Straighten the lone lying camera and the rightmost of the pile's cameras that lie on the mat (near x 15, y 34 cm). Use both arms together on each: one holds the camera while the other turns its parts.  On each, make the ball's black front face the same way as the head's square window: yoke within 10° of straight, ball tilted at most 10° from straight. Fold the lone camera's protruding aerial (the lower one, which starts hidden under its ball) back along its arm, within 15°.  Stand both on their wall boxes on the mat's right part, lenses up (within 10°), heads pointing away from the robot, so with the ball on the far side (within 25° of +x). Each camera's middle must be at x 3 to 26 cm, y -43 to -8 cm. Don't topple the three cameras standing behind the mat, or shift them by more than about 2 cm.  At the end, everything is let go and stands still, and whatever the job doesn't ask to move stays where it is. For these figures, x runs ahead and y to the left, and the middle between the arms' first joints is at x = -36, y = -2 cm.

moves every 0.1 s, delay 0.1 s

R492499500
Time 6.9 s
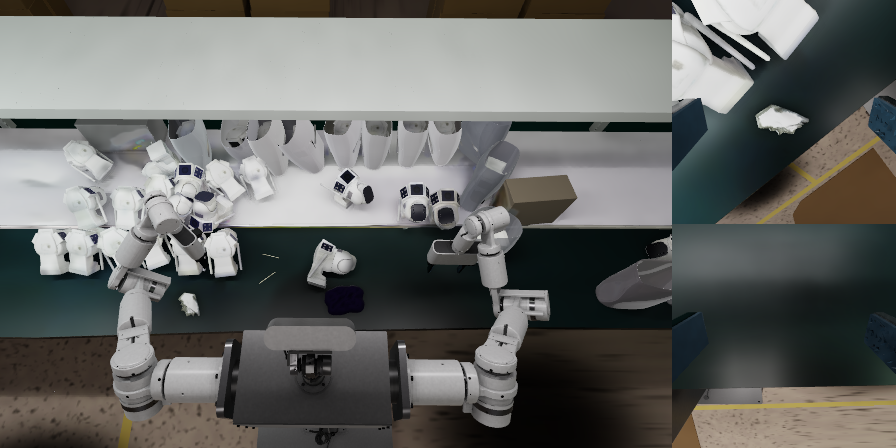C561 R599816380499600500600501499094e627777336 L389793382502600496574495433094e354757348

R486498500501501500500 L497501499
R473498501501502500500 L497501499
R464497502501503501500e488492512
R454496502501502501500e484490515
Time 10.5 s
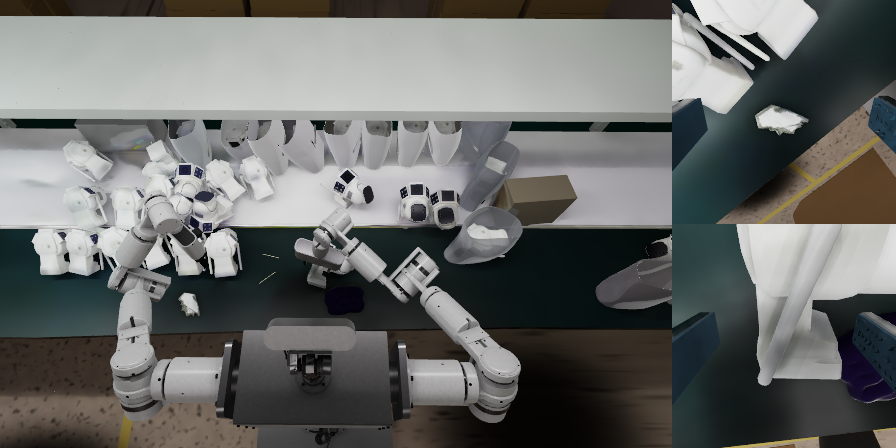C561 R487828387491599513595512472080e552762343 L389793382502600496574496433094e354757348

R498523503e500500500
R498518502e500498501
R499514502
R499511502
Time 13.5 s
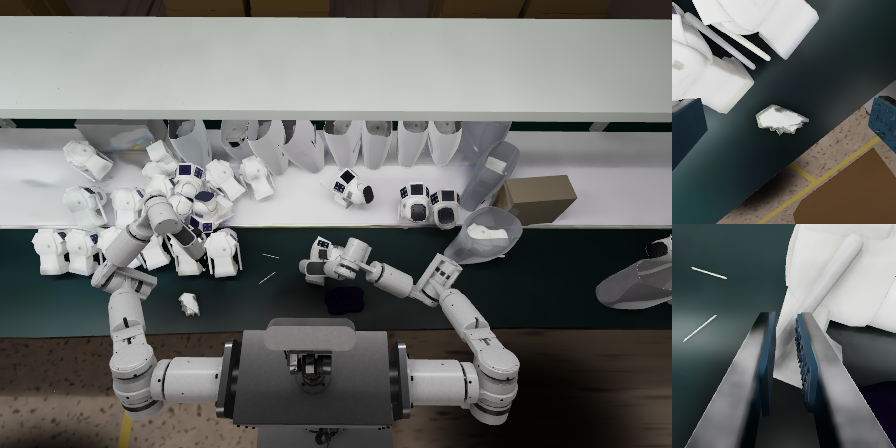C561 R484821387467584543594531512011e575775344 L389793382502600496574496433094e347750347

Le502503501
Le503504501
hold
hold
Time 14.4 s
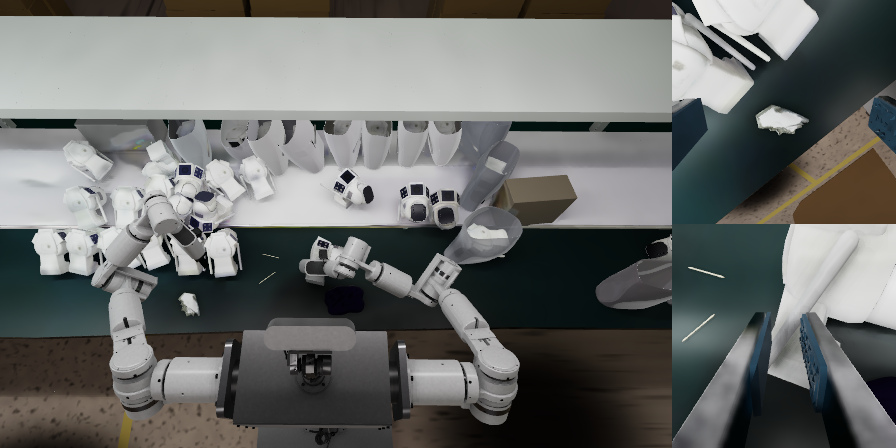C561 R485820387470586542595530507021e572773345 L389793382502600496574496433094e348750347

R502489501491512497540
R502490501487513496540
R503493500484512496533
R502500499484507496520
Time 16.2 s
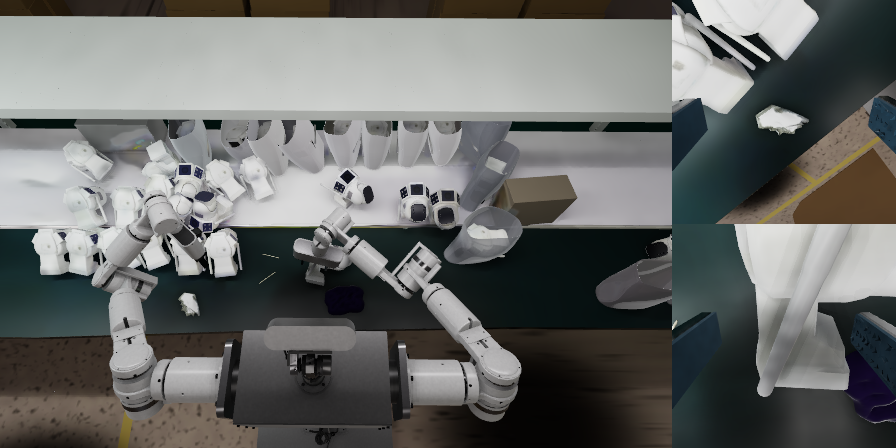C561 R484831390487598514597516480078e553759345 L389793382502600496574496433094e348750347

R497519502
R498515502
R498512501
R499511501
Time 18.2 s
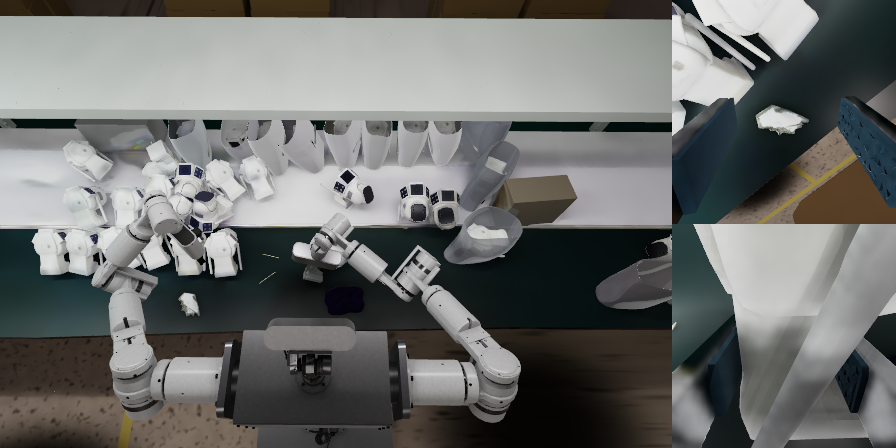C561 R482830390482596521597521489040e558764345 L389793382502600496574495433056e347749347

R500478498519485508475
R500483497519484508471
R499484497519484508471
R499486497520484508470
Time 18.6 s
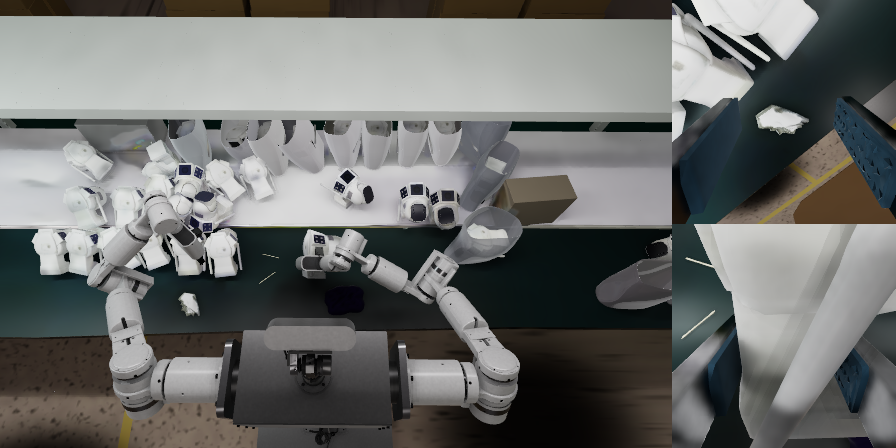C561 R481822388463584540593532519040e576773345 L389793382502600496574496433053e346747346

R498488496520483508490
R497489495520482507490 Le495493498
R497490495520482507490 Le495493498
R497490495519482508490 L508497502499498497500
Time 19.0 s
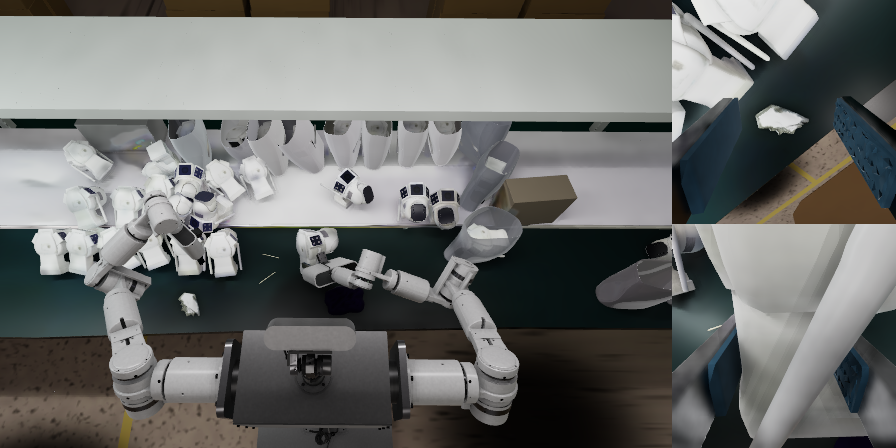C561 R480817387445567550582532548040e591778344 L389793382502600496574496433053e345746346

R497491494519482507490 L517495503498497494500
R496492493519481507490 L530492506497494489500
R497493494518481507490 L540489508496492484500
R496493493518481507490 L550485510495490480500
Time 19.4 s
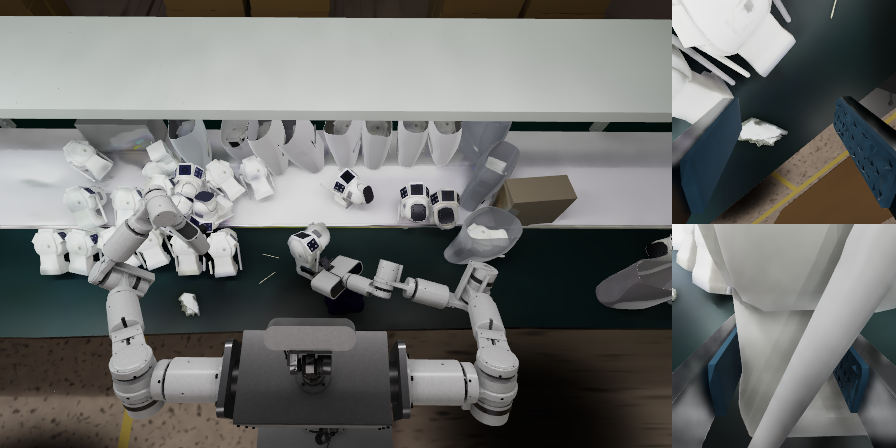C561 R478813384422543546558520579040e608778342 L400790384518598492578481440053e349747348

R495493492518481507490 L558483512493488478500
R494494491518480508490 L560482513493488478500e521514508
R494494491518480508490 L560482513494488477500e521519506
R493494489517480507490 L560482512493488477500
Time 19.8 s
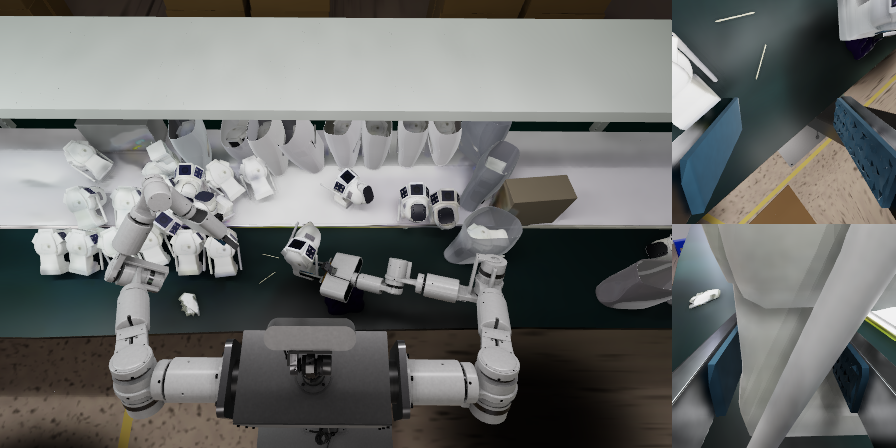C561 R476811380407523530531501595040e613770346 L425782389551585489575450458053e356752351

R491494488517480507490 L559482512493488478500
R490495486514482506490 L552484512495489480500
R491497486512484505490 L545486510495491482500
R491497488509488504490 L533490507496494487500
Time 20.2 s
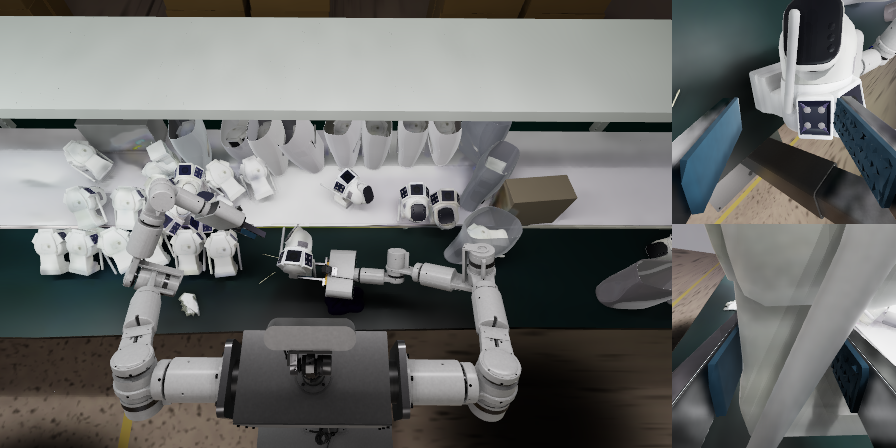C561 R472809375401510507506481598040e608764350 L448775394575565492562425475053e363761351

R492499489506492503490 L523493505498495492500
R496500494502496502490 L511496503499497496500
R499499498 L503498501
hold
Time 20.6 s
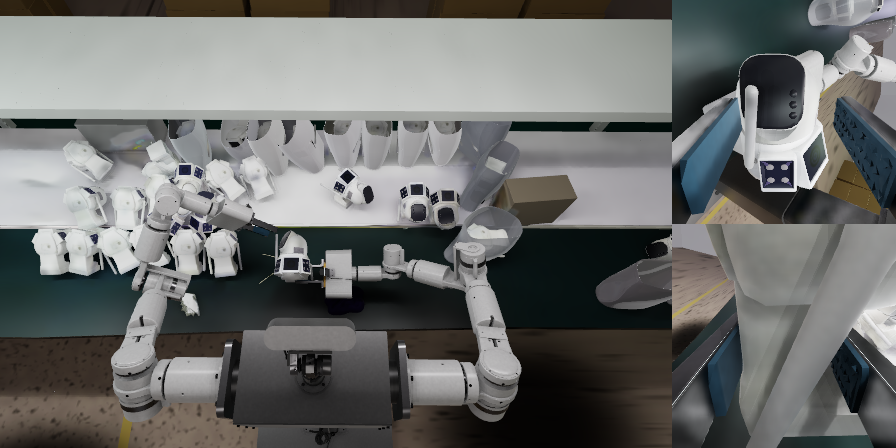C561 R470809373400507501499477597040e604765351 L453773395580559494557420480053e366765350

hold
hold
hold
hold
hold
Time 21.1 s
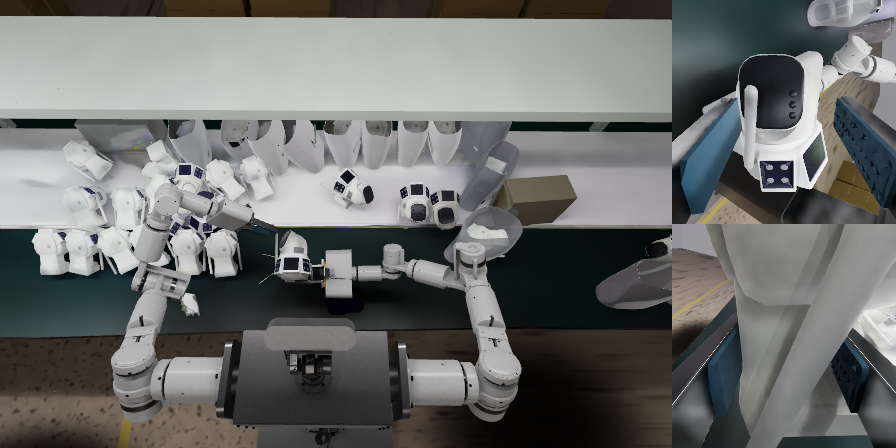C561 R470809373400507501499477597040e604765351 L453773395581559494557420480053e366765350

hold
L502503494500500500478
L504507488500501499478
L506510485499501498460
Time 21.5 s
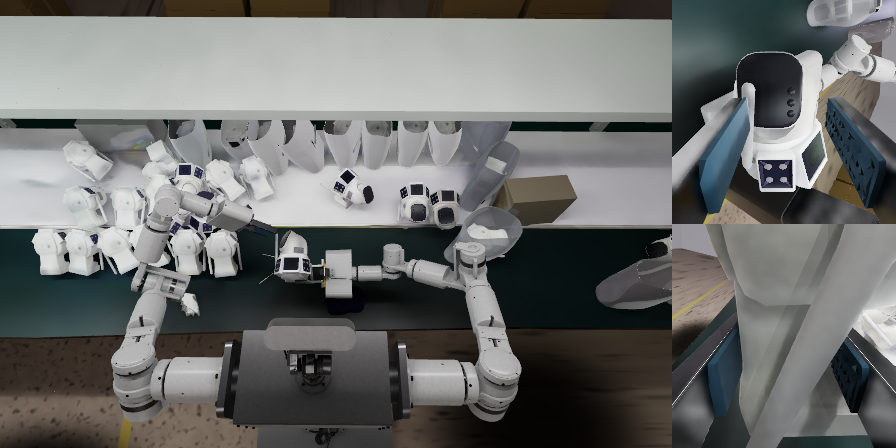C561 R470809373400507501499477597040e604765351 L454774393581558493556420480035e365767349

L507511484498500498466
L505515498498500498477
L504518513499501498490
L503526517
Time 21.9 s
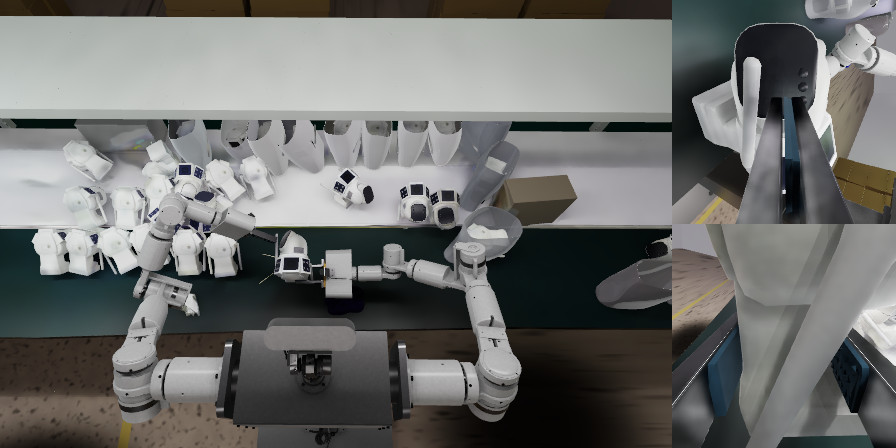C561 R470809373400507501499477597040e604765351 L456780392582556491554418481000e366772346

L501534517
L500540510
L501542503
L501541494
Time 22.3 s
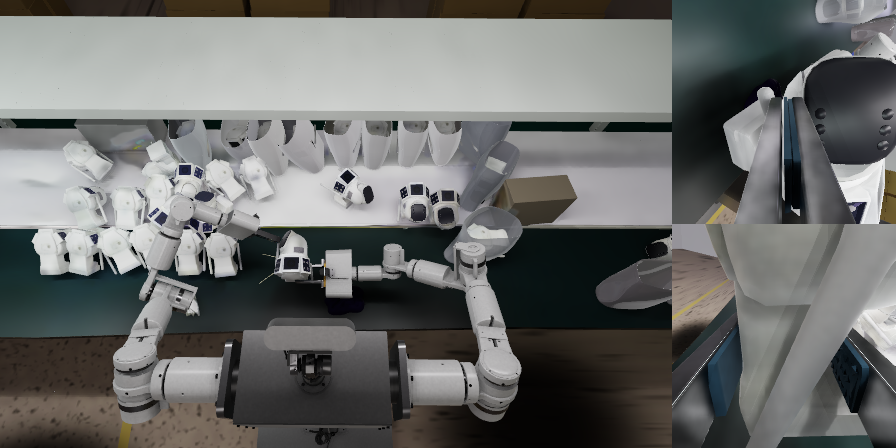C561 R470809373400507501500477597040e604765351 L457794396583555492553418481000e368775345

L501539487
L501535479
L501532474
L500523477
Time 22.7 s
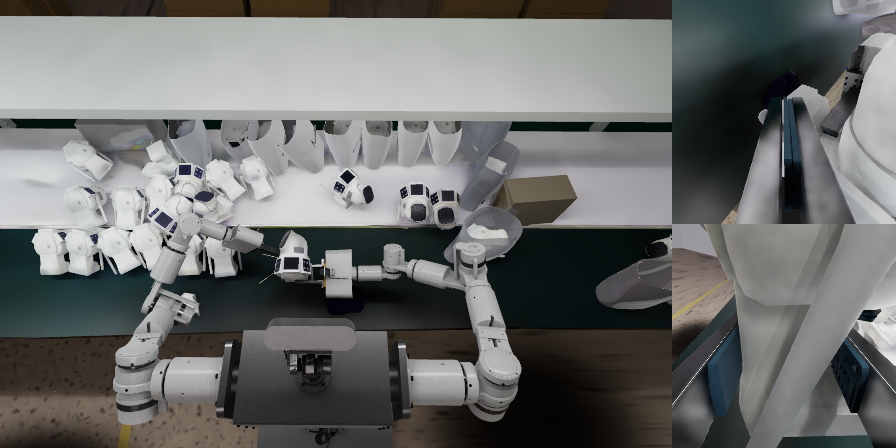C561 R470809373400507501499477597040e604765351 L457809390583555492553418481000e368784337

L500514481
L498507488
L496503494
L489493505499502500514
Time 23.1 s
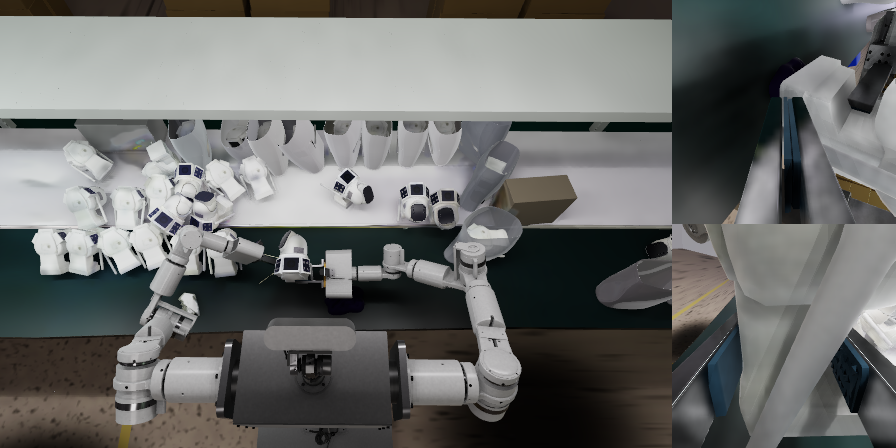C561 R470809373400507501499477597040e604765351 L457815384583555492553418481000e366788332

L483486512498503500506
L487471522498504500525
L492460527497505499524
L502451529497505499540
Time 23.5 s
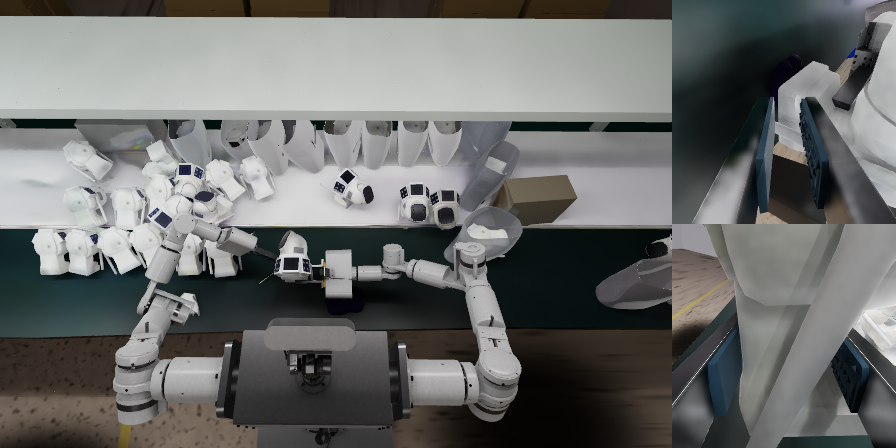C561 R470809373400507501499477597040e604765351 L451804391582555484552417481027e367777342

L510448528497506499540
L516454521498506499540
L518460514498505500526
L516473507498504500513
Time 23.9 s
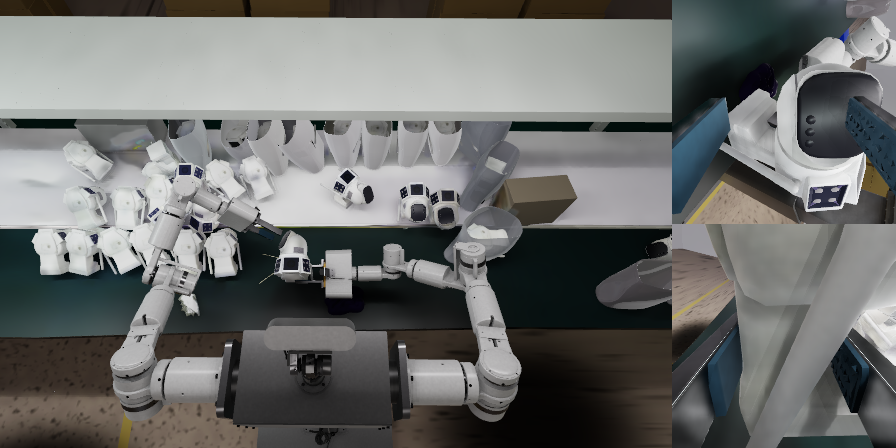C561 R470809373400507501499477597040e604765351 L457786400581553475550415482079e375760355

L515482502499503499500
L508492500
L502497499
hold
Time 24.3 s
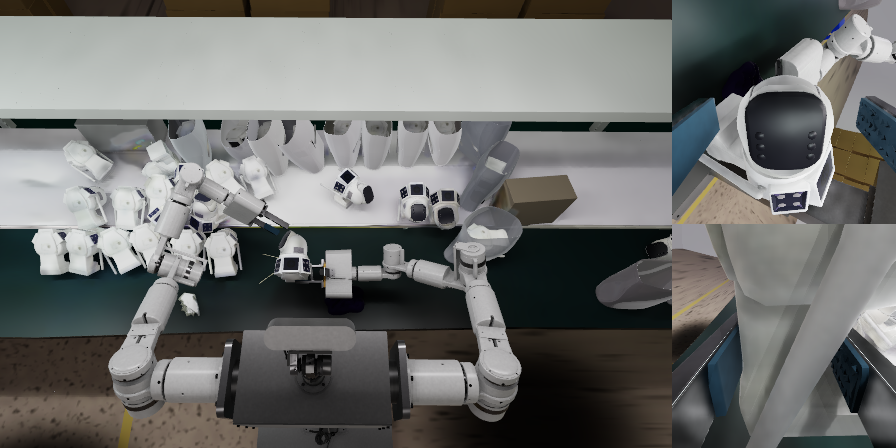C561 R470809373400507501499477597040e604765351 L460781401581552473548415481080e380754359

hold
hold
hold
L506505498499501500493
L513510495499502500493
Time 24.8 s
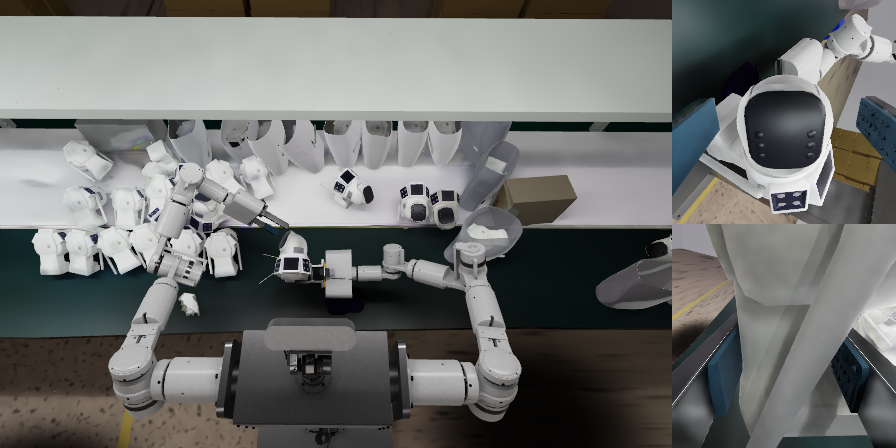C561 R470809373400507501499477597040e604765351 L461781401581552472548415481078e380754359

L514510494499502500495
L513510494
L507505497500500500478
L502502499500500500479
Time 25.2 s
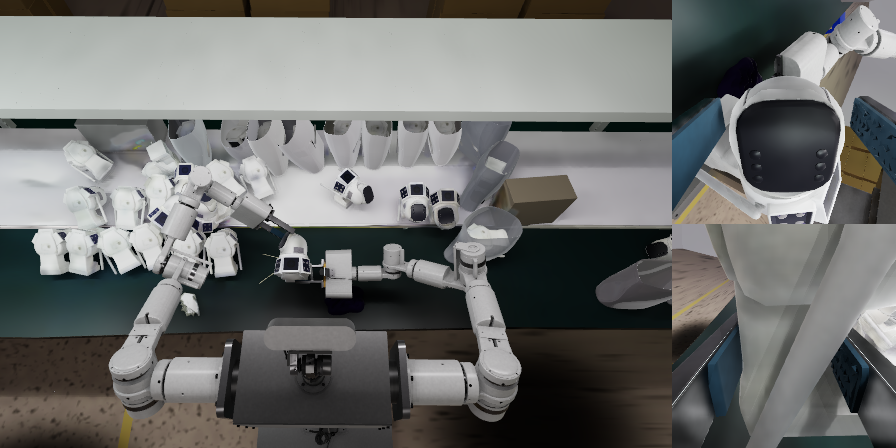C561 R470809373400507501499477597040e604765351 L466785398580552470548414481063e383756359

L500500500500500500488
L500500500500500500492
L500501500500500500492
L500500500500500500492
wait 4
R499501500 L499501501501498503490
R499502501500500499490 L498502501501496506490
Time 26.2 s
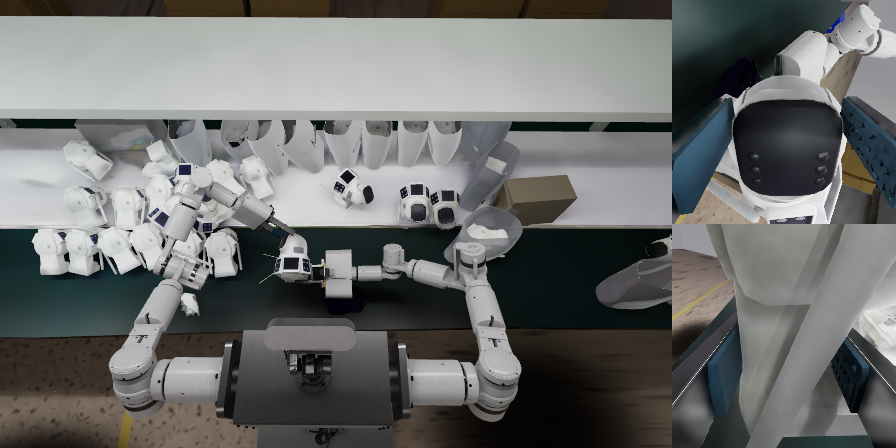C561 R470809373400507501499477597040e604765351 L466785398580552470549415481060e383756358

R498504502499500497490 L495504502502493510490
R497506503499500497490 L494504503503490513490
R496506503499499497490 L494504503504489515490
R496507503498499497490 L493505503504489516490
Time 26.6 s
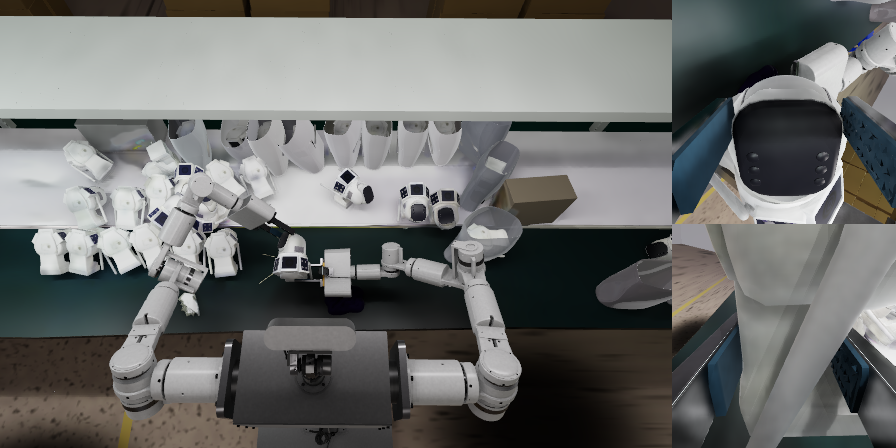C561 R469811374401511501498478598040e602763352 L464787399571568483567427486060e379758357

R496507504499499497490 L494505503505490517490
R496506504499499497490 L495504503505490517490
R497505504499500497490 L495504503506491517490
R496506504499500497490 L495504503506492518490
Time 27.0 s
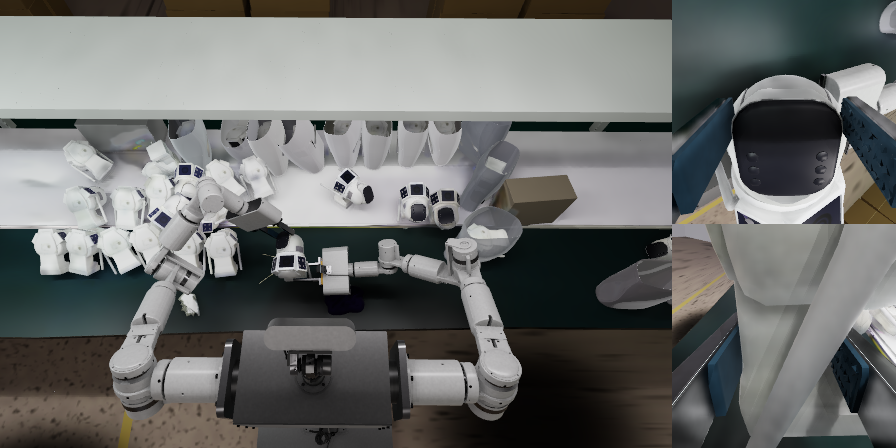C561 R468814376401516500497480598040e598761354 L462788400554584499584446493060e380755359

R496507504498499497490 L496504503506493518490e523490508
R496506503498499497490 L497504503506493518490e528491507
R496506503498499497490 L498504503506494517490
R496505504499500497490 L498504503506495516490
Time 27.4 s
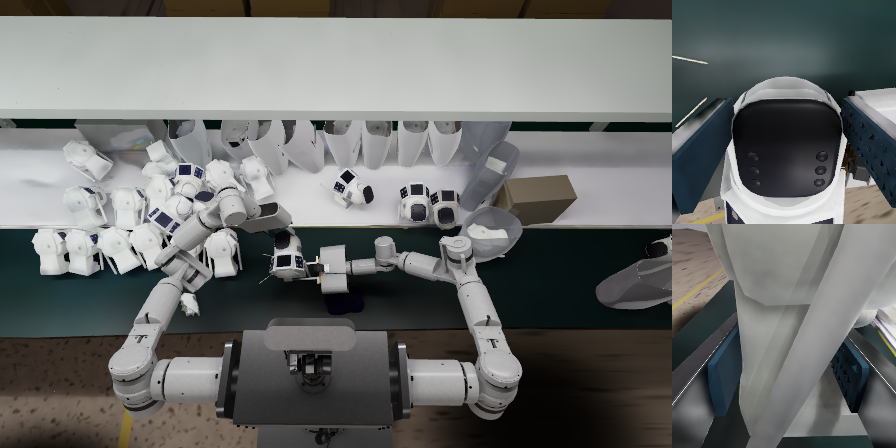C561 R466817377402520498494482598040e595759355 L461790401529595511596470501060e389750361

R497503502 L499502502504498512490
R499503502499500499490 L500501501503499509490e525504500
L500501500502499504490e518509498
hold
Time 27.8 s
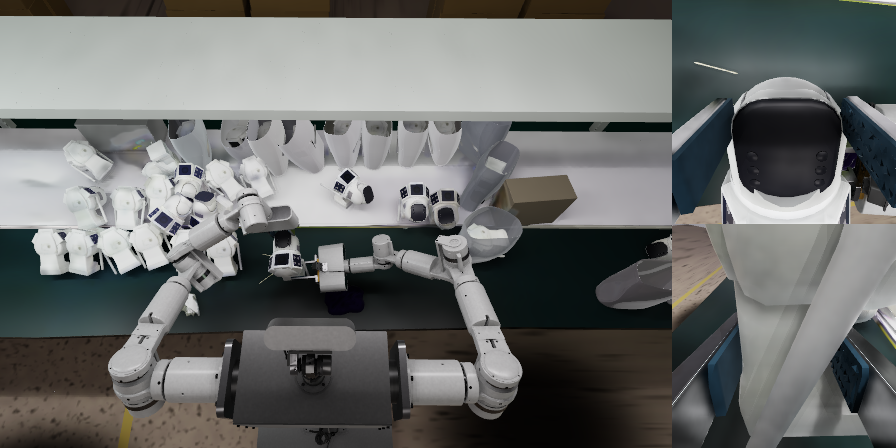C561 R466818378402522498494483598040e593758355 L460791402516597517598483503060e396748362

hold
hold
hold
L500500500500501501517
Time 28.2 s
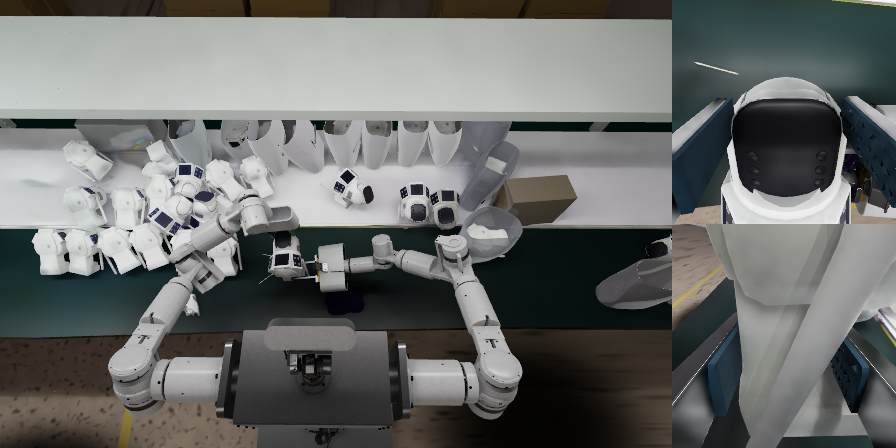C561 R466818378402522498494484598040e593758355 L460791402516597517599483504060e397749362

L500499500500501500517
L496491500500499500509
L491485499e503498500
R508500502 L477481502499499501500e495497500
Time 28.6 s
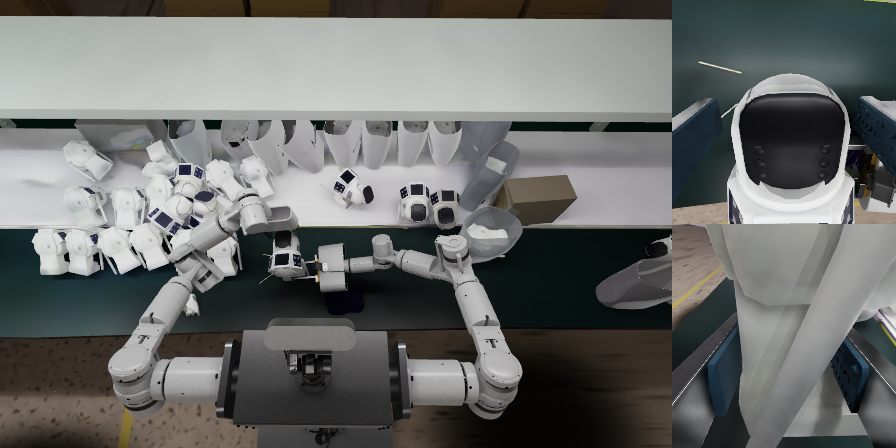C561 R466818378402522498494484599040e594758355 L458788402515597517599484503076e396748362

R516501504 L465481504498499502500
R529503508499501500490 L450484508498498503500
R539504510499502501490 L441489511497497504500
R550506514499504502490 L437495513497497504500
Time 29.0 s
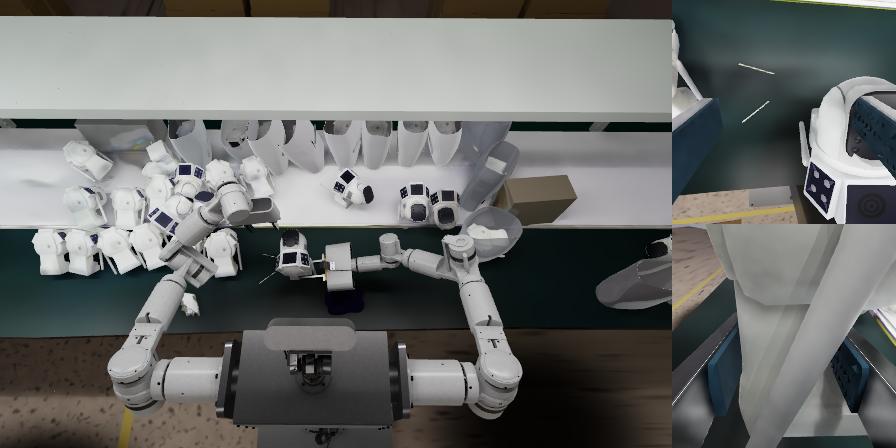C561 R477818381402521499495485599040e601758354 L439782405511599513599489505076e388745362

R557508516498504502490 L437499513497497504500e472497496
R560510517497506503490 L438504514497496505500e475499495
R560511516497508504490 L440508514497496505500
R558514516496510505490 L447513512497496504500
